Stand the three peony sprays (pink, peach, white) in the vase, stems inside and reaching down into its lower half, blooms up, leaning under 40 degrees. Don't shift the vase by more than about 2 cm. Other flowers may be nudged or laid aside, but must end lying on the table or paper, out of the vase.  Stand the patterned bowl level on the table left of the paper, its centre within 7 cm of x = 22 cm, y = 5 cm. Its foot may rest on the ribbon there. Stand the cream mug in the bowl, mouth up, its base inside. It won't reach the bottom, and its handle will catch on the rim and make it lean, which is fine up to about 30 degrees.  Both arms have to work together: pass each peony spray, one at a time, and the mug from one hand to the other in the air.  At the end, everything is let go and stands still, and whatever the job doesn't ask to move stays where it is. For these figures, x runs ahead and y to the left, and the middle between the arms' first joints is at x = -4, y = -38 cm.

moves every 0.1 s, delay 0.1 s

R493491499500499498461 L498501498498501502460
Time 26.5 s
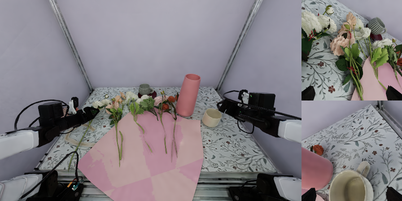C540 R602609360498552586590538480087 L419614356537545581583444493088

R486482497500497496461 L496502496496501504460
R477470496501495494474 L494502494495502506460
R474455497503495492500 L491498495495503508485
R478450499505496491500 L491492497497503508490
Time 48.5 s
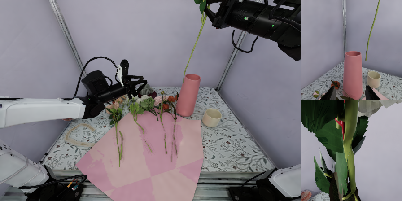C540 R543497361436478574576500565002 L492563358589488545545500411039

R535492530502519500499 L483511489495503506500
R528498534501518499499 L485511489495503506500
R523503536500516498499 L485510489495503506500
R516503529500512498499 L489508491496503505500
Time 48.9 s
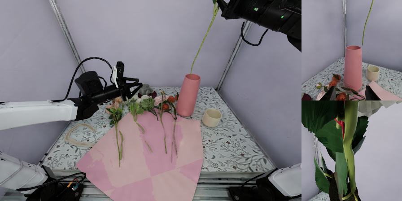C540 R552494368449476583585501552002 L487566356589493545545500411039

R516502525501511498499 L491508492497503504500
R516499520502510498499 L492508492497503504500
R515497517503509498499 L493508493496502503500
R514496517503509498499 L492506494497502503500
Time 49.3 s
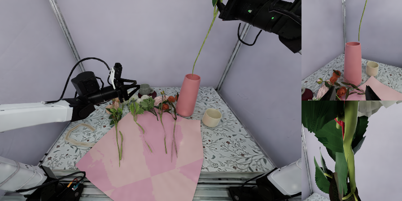C540 R555495373456477587589502545002 L485568355589497545545500410039

R512497516503508498499 L493504494497502502500
R511496516503507498499 L492504494497502502500
R510496515503506498499 L493504494497502502500
R510495514503506498499 L493504493497502502500
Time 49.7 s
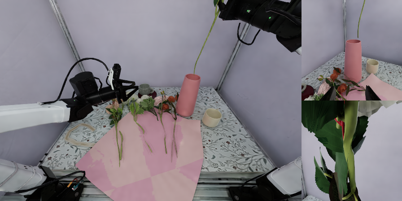C540 R558496376461477589591502541002 L483568355589499545545500411039

R510496514503506498499 L493504493497502502500
R509496513503506498499 L494505494497503502500
R508497511503505498499 L495504495498502502500
R506497509503504498499 L497503496498502501500
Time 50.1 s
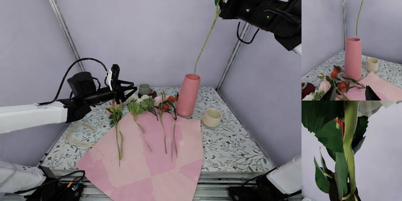C540 R559495378464477590592503538002 L482569354589500545545500411039

R505497508503503497499 L498502495498502501500
R505497507503503497499 L498502495498502500500
R504497507503503497499 L498501495498502500500
R503497506502502498499 L498501496
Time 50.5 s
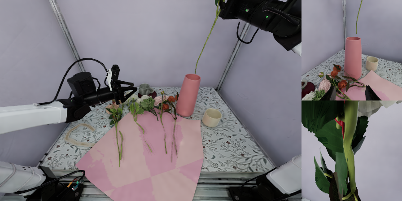C540 R560495379465476591593501536002 L482569353590501544544500410039

R502497504 L498500498
R501497501
R501497499
R500498498
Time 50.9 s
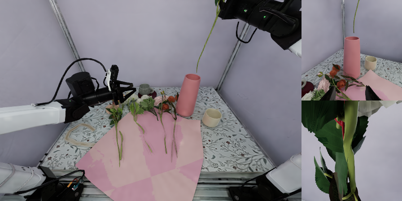C540 R560495380466476591594500535002 L481569353590501543543500410039

R500498498
R499499498
R499499498
hold
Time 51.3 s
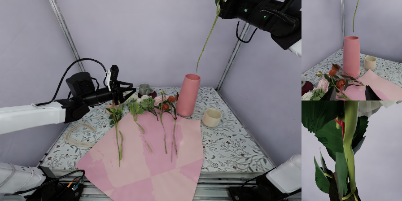C540 R561495380466476591594500535002 L481569353590502543543499410039

hold
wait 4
R500507499500499502499 L498504499498498501500
R500515499500499504499 L496507499495495503500
R499529502500499504499 L492514497490490505500
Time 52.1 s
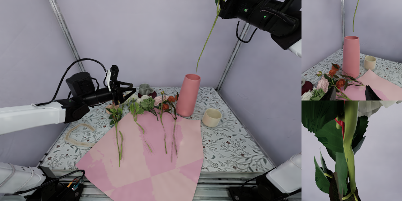C540 R561496380466475591594500535002 L481570353590503543543498410039

R498540503499499504499 L489519496487486506500
R498542506499499503499 L487525496484483507500
R498542507499499502499 L488530496482483508500
R499528504 L491527499485486507500
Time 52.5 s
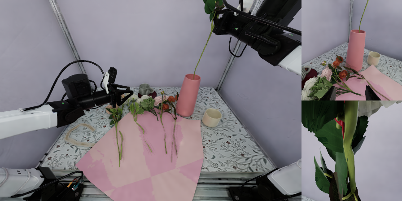C540 R560510382466479591593502536002 L477574351583512554555491417039

R498527505500499502499 L489528500484485508500
R497529505500499501499 L488530498484484508500
R497524503 L490524497487487507500
R496532506498500500499 L489524496486485507500
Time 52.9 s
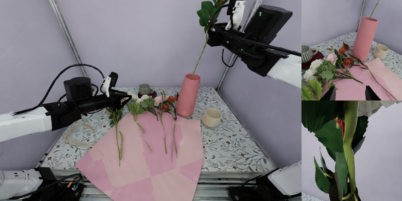C540 R559521385466480592593503536002 L474581350574527562567483428039

R495534508497500499499 L487526497485484508500
R495541511495500498499 L485530495482481509500
R495548513493500497499 L484529495481480510500
R493550514492500496499 L482526495482479509500
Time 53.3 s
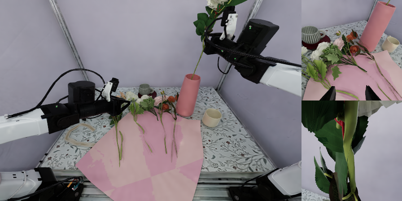C540 R558529387465483592593503535002 L470591347561545566579479442039

R492553515492501495499 L482521496483479509500
R491554516491501494499 L483517497484479508500
R491554515491501493499 L483517497484479508500
R491551513491501492499 L484521497483479509500
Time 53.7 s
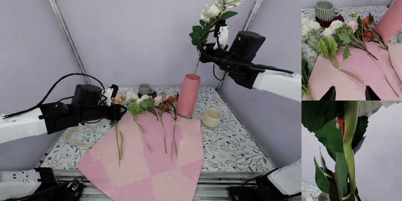C540 R557539390465490593594502535002 L465597345547558567588477459039

R492549512492501492499 L483524496482478510500
R492548511492501493499 L483524495482479510500
R492548511492501493499 L482523494482479510500
R493547510492501493499 L482522493483479510500
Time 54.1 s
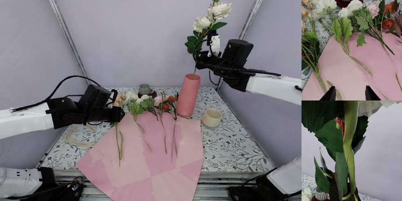C540 R555549393465498594594499535002 L460606343527575561596480483039

R493545509492500493499 L482522492483479510500
R494542508493500494499 L483522492483479510500
R494540507493500494499 L483522491483480510500
R495534505494500495499 L487514494488485508500
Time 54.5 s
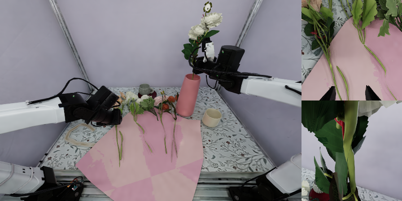C540 R554555395466503594594497535002 L456613341512585551599485502039

R495532504495500495499 L487512494490487508500
R496531503495501496499 L488509495491488508500
R496531503495501496499 L490507497493489507500
R496531504495501496499 L491507498493490507500
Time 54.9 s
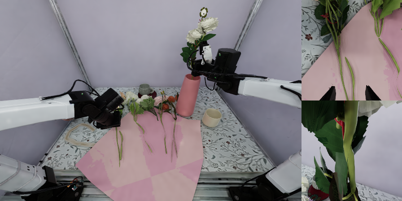C540 R554559395466505594594496534001 L454617339502591542599491514039

R496529504495500496499 L491506498494492507500
R497528503495500496499 L492504499494493506500
R497526502496500496499 L493503500496494506500
R497527502495500496499 L493503500495494505500
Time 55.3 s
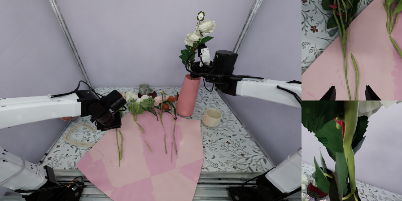C540 R553561396466507594594495534001 L452620338496593536598496521039

R496529503495500496499 L493504500495494505500
R496529503495500496499 L494503501495494505500
R497527502495500496499 L496501501497496504500
R497524501496500497499 L498499500498497503500
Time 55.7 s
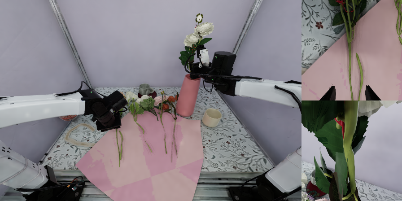C540 R553563397466509594594495535001 L450622337492594532597499526039

R497522500496500497499 L499497500499499503500
R498521500496500497499 L499497501499499503500
R498521500496500497499 L499497501
R498519500497500498499 L500497501
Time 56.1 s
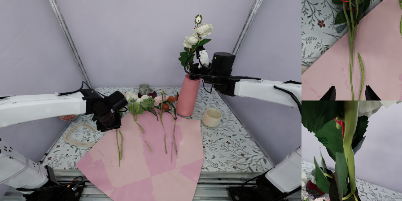C540 R553566397466511593594494535001 L450621338491594531596500527039

R498514501
R499506501
R500498500
R501494500
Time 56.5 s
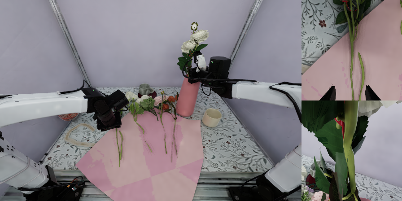C540 R552570397466514593593494535001 L450621337489595531596502528039

R501494500
R501495499
R501496499
R501497499
